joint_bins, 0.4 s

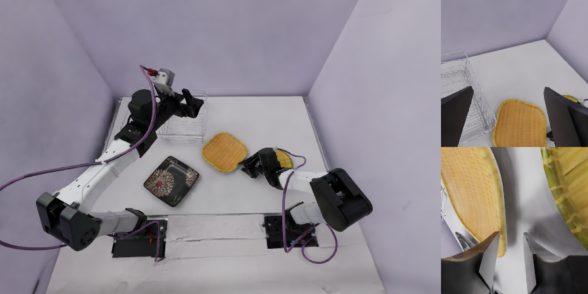R joints 24 79 19 17 -4 75, 269 -136 28, 63 36 -69, -49 -50 -71, 31. L joints -27 75 67 5 8 -15, 381 82 362, 83 -56 -5, -53 -81 26, 88. Camera -123 1 852, 52 -3 -85, -3 -100 2

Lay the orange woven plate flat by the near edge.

132 145 133 140 131 131 88 128 128 128 128 128 128 255
